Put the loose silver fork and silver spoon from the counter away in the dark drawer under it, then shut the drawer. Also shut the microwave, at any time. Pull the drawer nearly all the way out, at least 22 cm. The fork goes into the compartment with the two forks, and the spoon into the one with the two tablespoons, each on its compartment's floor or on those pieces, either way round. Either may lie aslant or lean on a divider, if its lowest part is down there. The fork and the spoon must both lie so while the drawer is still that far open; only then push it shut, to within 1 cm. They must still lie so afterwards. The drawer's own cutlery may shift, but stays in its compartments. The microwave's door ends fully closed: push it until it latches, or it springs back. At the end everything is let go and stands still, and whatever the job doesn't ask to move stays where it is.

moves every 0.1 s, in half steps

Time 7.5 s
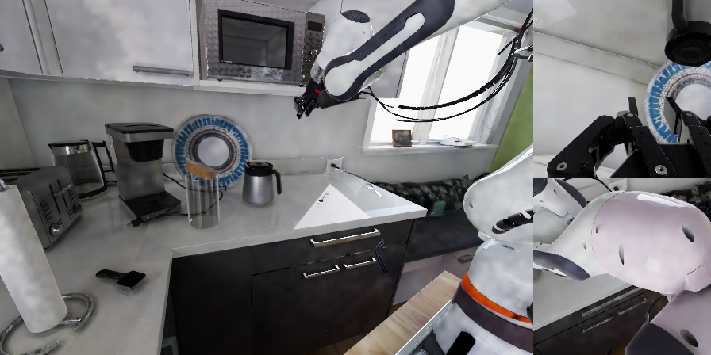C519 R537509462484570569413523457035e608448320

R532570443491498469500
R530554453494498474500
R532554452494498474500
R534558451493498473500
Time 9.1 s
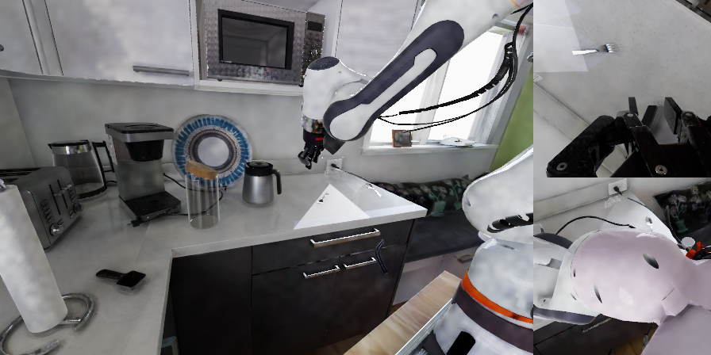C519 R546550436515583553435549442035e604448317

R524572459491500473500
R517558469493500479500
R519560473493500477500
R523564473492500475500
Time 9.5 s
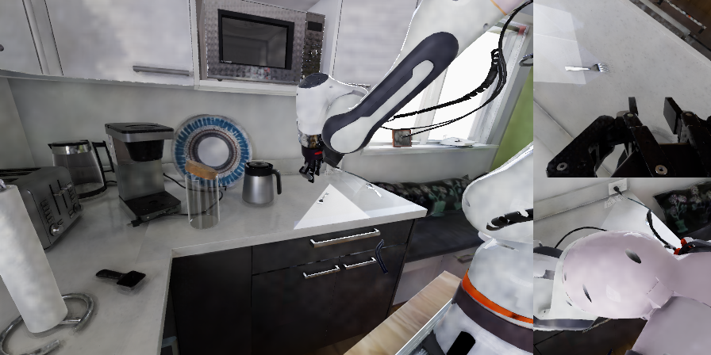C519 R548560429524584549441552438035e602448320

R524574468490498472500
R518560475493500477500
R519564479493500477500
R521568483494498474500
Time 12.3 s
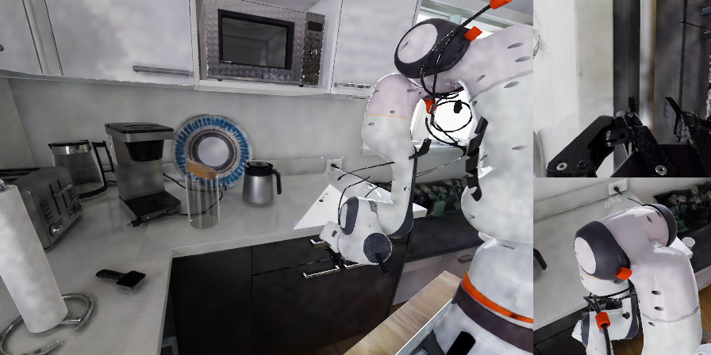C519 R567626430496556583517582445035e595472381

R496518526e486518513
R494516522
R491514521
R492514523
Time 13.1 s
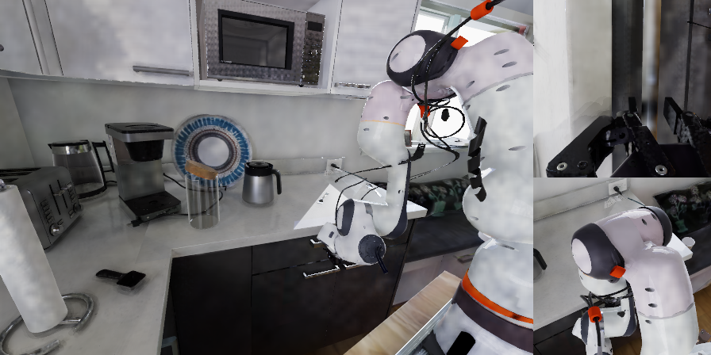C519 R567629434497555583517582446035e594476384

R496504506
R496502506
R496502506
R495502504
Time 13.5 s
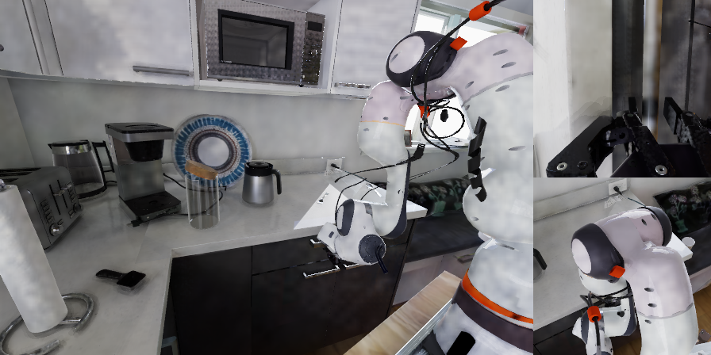C519 R567629434496555583517582446035e593476384

R497502503
hold
hold
hold
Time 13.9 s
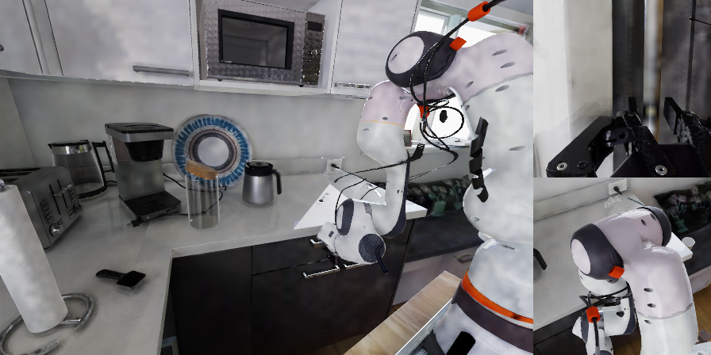C519 R566630435495556583517582446035e593476384

hold
R501500497500500500465
R501500497500500500465
R506498482499500498468
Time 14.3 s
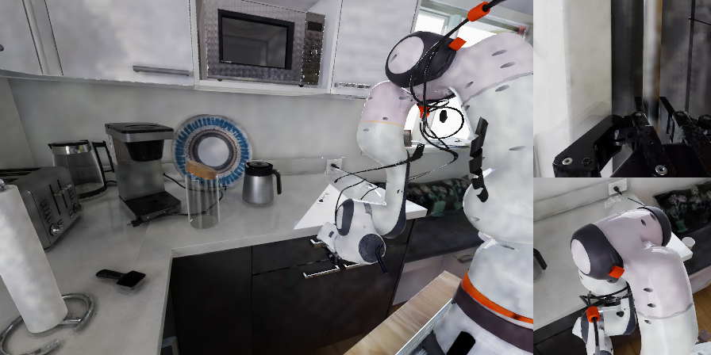C519 R566630435495556583517582446021e593476384

R509498470499500498478
R520498439492504492481
R530500411484508487481
R536500394479510485481
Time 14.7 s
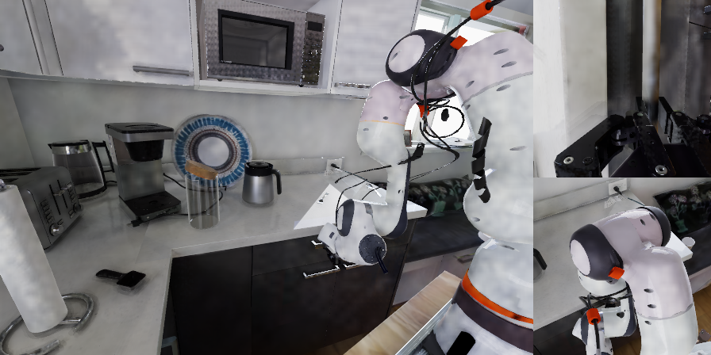C519 R567630431498557582517581444019e593475383

R541500376474510479490e486458452
R544500368471510478490e486456447
R547500363468510475490
R539500386474508479490
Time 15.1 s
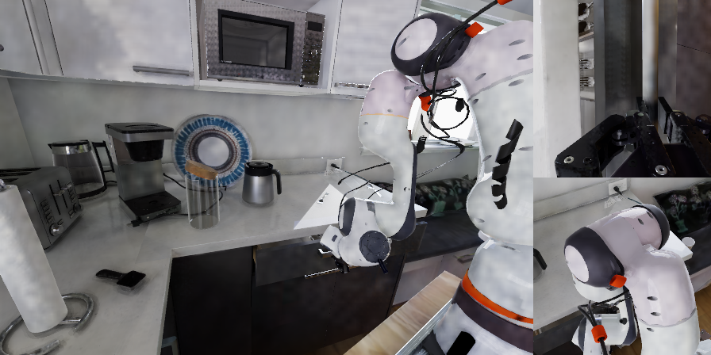C519 R572630418507566575520573434018e590470377

R537500387472506479490
R539500386472506479490
R541500381470508476490
R536500396474506479490
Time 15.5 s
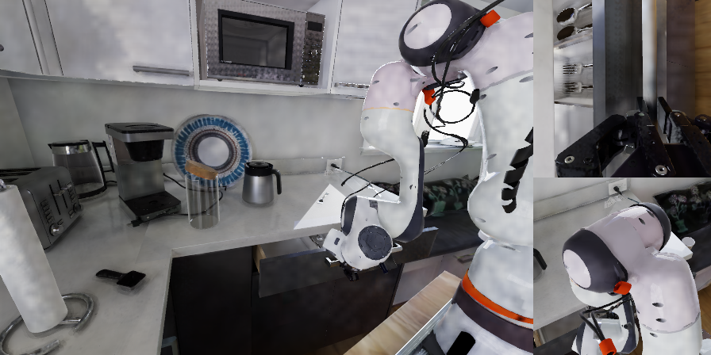C519 R576630406516572567523564426017e590467373

R538500390474506479490
R539500386473504477490
R542500378469506474490
R537500393474504479490
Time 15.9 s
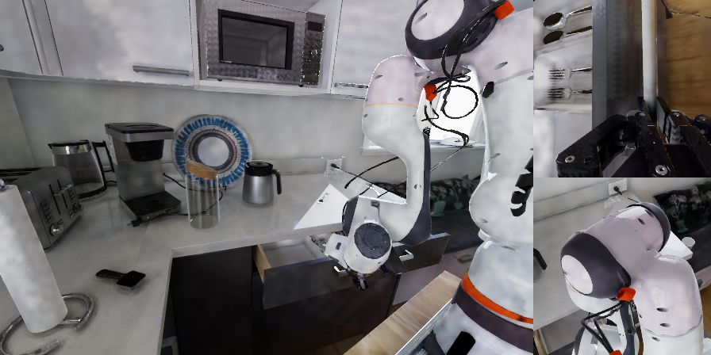C519 R580630395525577559525554419016e589465369

R538500389472504479490
R539500386471502478490
R535500398474502479490
R532500406480500484490
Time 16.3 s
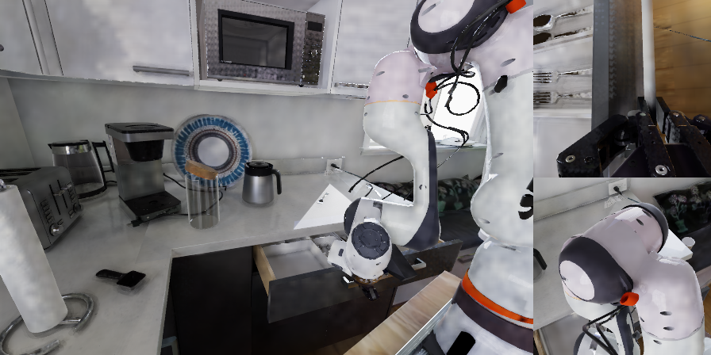C519 R584630383532580551527544414015e588464367

R530500416485500491490
R523500432489498494490
R520500444491500495490e487496486
R517500454491500495490e488496488
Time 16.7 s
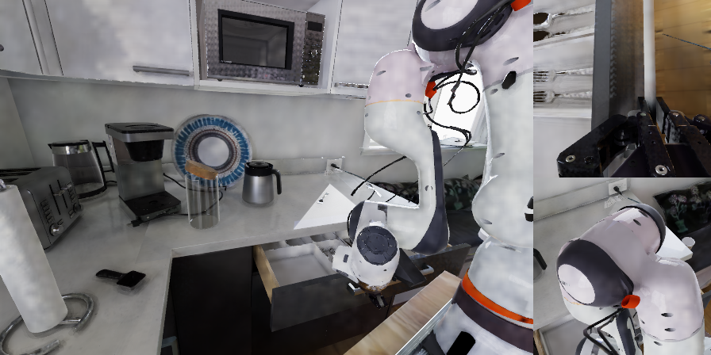C519 R586630378534580549529541414014e587463366

R513500460494502496490
R508498468494502496514
R505494476494502496508
R496474465495502498508
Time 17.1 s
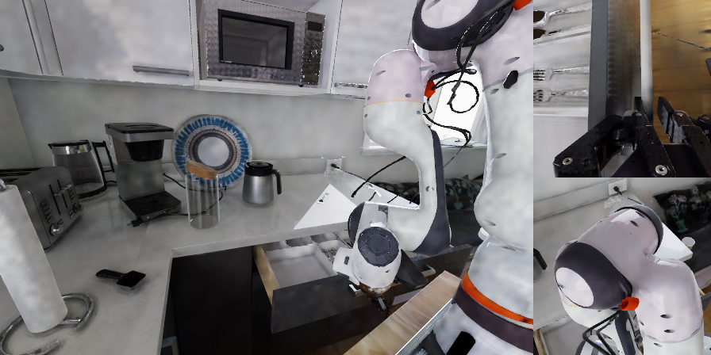C519 R585630375534581548528540413022e586463364

R492450460
R482416458492510486500
R478386459487516475500
R484370503489524474500e566416305
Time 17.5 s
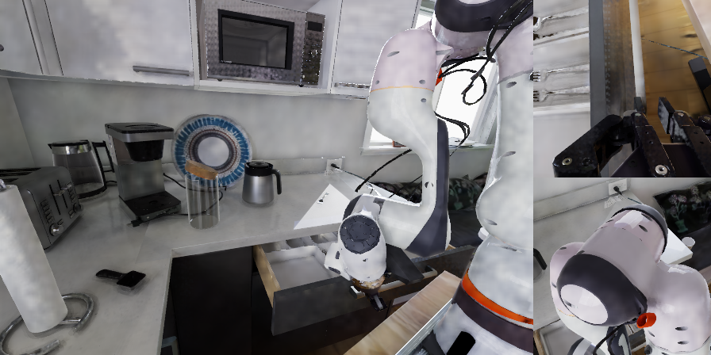C519 R582623370543581540522533408022e588458354

R492360547493526479500e576428310
R498362592497530488500e581444338
R506368623500530494500
R525394622500528494500
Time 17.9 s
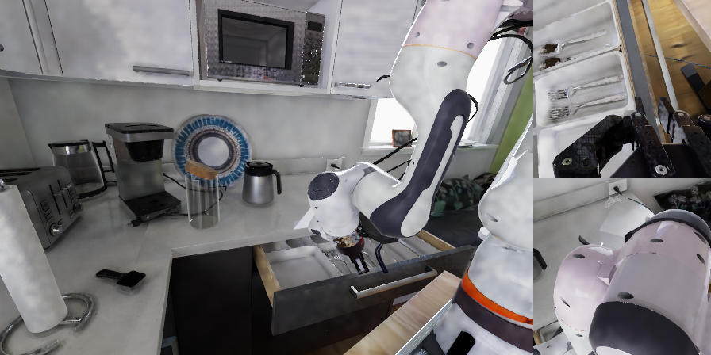C519 R577606382551580531509531405022e596450336

R541420607497526493500
R544440590494524492500
R539462555492518492500
R541470552495520498527
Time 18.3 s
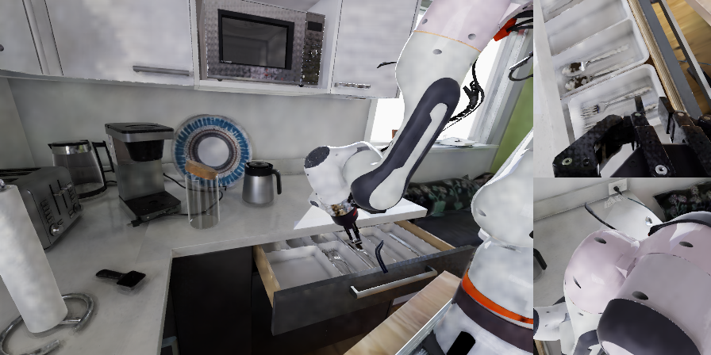C519 R580597397554580526498532405024e600449334

R545476555496522502527
R552476567498526505525
R544482553498520505515
R547488554499520507506
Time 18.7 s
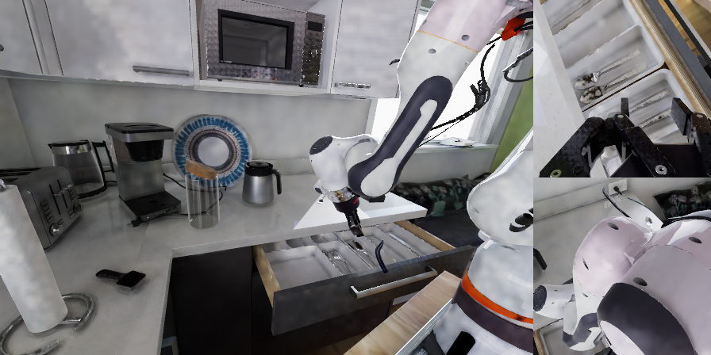C519 R585594407553582521485534407050e602449336

R549496555499520509500
R556498565500520511500
R546502552499516507500
R550506557499514507500
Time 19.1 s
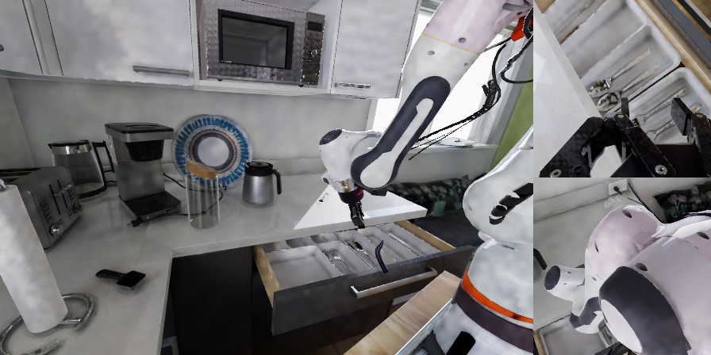C519 R591593416550585518473535410050e604449339

R549508560499516507500
R556508570499518509500
R547510556499514507500
R548510558499514507500
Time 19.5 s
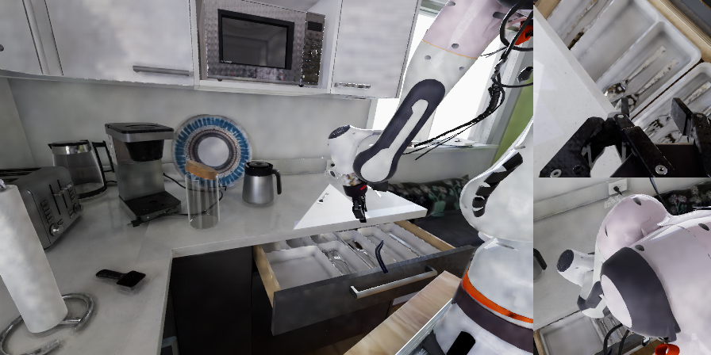C519 R598593426546587516462536415050e605450343

R548512562499516509500
R552510571500518511500
R545510555499514507500
R546512557499514507500
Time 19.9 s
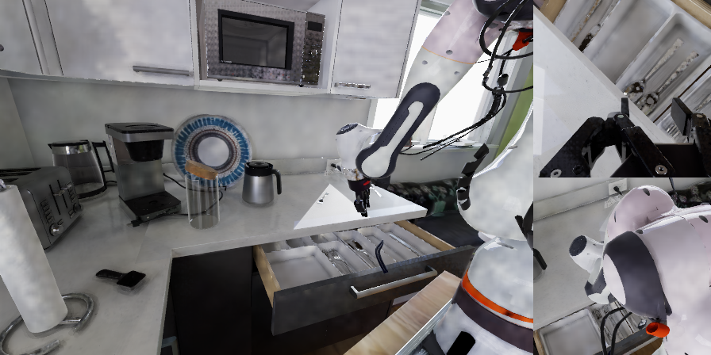C519 R604593436543589515452536420050e607451349

R545514559499516509500
R548512569501520513500
R540512555498516512500
R540514555497518512500
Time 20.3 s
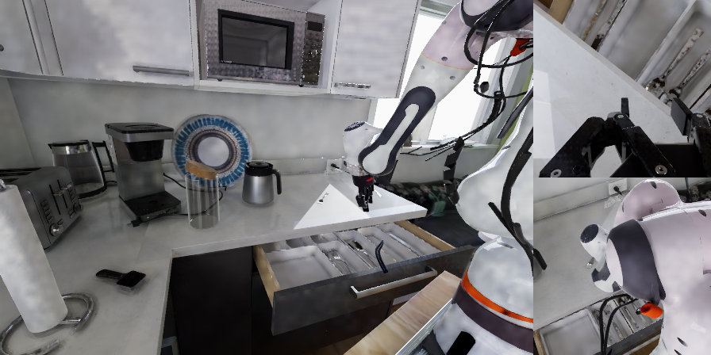C519 R611593447539591515443537426050e609453355

R542516558497518512500
R546514568497520514500
R538514554498516512500
R539516555499516513500
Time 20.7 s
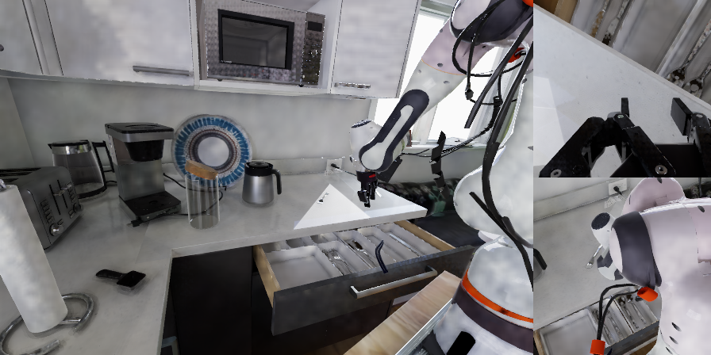C519 R617593457535592514434535434050e611456361

R538518560497518514500
R544516568498520516500
R534516555497514514500
R537516558499514513500
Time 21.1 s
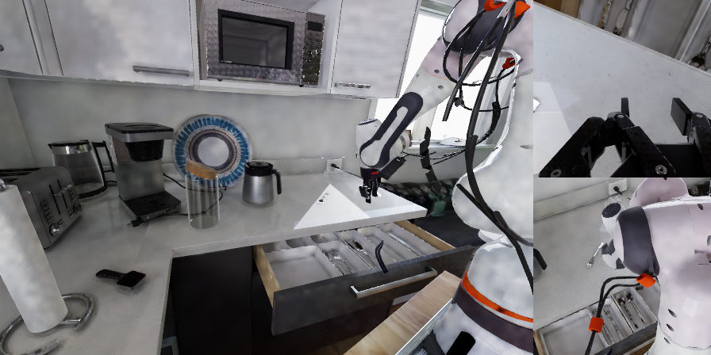C519 R623593466531594514426533442050e614459366

R536518561500516515500
R542516569501520517500
R534516555497514514500
R536518559497514514500
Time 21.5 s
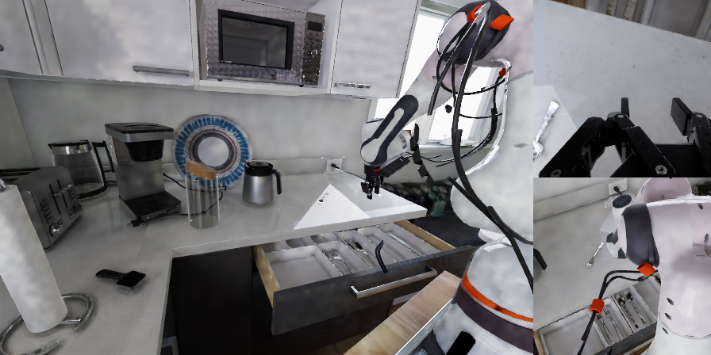C519 R630593476526595514418530451050e617462372

R535520563498516516500
R539518572499520518500
R530518557497514514500
R531518558498516516500
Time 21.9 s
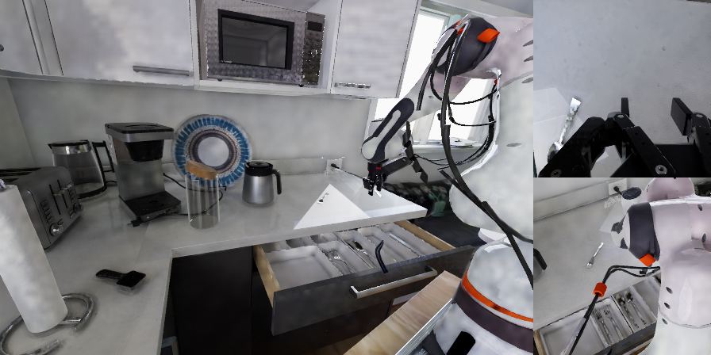C519 R636593487522596516412527460050e620467377

R530520561496516517500
R533518568497518519500
R524518553496514517500
R526518556497514519500
